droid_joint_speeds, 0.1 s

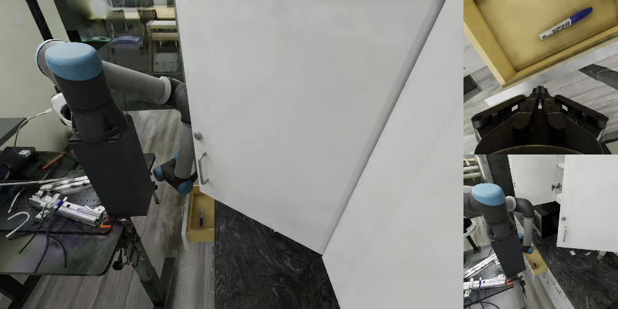R joints -138 31 79 -198 -85 67, 134 334 -39, -8 5 -100, -43 -90 -1, 1. Camera 356 -639 1037, 5 77 -64, 100 -7 0

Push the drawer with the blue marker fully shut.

[0.10, 0.04, -0.15, 0.02, -0.27, -0.02, 1.00]
